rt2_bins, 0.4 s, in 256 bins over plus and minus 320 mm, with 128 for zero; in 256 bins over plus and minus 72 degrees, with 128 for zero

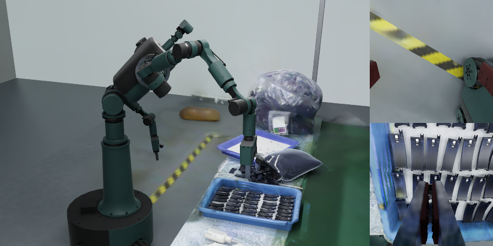R 579 -791 108, 1 -7 -100, -39 -92 7, 2. L 300 412 -334, 10 1 -99, 2 -100 -1, 86. Base. Camera 150 -2238 864, 12 93 -34, 99 -13 0

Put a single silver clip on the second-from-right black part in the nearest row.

0 82 102 113 134 129 116 255 128 128 128 128 128 128 0 128 128 128
